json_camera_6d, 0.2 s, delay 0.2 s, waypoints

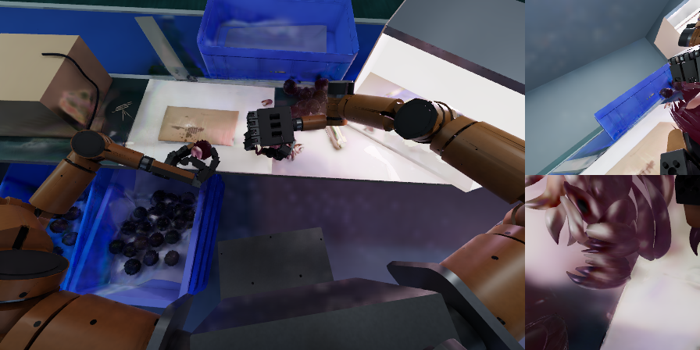R -19 -105 829, -18 30 94, 88 48 2, 23, tips -95 -80 142, -95 -111 143, -60 -115 141, -37 -90 42, -19 -109 35. L -211 -91 735, 32 -86 40, 94 25 -23, 44, tips -94 72 151, -111 132 146, -79 141 146, -36 90 44, -18 109 35. Base. Head 20 45. Camera 742, 1 -38 -93
{"right": {"position": [-0.019, -0.105, 0.829], "rotation": [0.444, -0.827, 0.346, 0.878, 0.479, 0.018], "gripper": 0.023, "thumb": [-0.095, -0.080, 0.142], "index": [-0.095, -0.111, 0.143], "middle": [-0.060, -0.115, 0.141], "ring": [-0.037, -0.090, 0.042], "little": [-0.019, -0.109, 0.035]}, "left": {"position": [-0.211, -0.091, 0.735], "rotation": [-0.103, -0.449, -0.887, 0.940, 0.247, -0.234], "gripper": 0.044, "thumb": [-0.094, 0.072, 0.151], "index": [-0.111, 0.132, 0.146], "middle": [-0.079, 0.141, 0.146], "ring": [-0.036, 0.090, 0.044], "little": [-0.018, 0.109, 0.035]}, "base": [0.000, 0.000, 0.000], "head": [0.347, 0.786]}

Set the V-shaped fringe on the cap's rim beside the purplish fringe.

{"right": {"position": [-0.021, -0.107, 0.830], "rotation": [0.483, -0.811, 0.330, 0.857, 0.515, 0.009], "gripper": 0.022, "thumb": [-0.095, -0.080, 0.142], "index": [-0.096, -0.112, 0.142], "middle": [-0.061, -0.115, 0.141], "ring": [-0.038, -0.091, 0.042], "little": [-0.019, -0.109, 0.034]}, "left": {"position": [-0.211, -0.091, 0.735], "rotation": [-0.104, -0.450, -0.887, 0.940, 0.247, -0.236], "gripper": 0.042, "thumb": [-0.094, 0.071, 0.151], "index": [-0.111, 0.132, 0.146], "middle": [-0.079, 0.141, 0.146], "ring": [-0.037, 0.090, 0.043], "little": [-0.019, 0.109, 0.034]}, "base": [0.000, 0.000, 0.001], "head": [0.345, 0.781]}
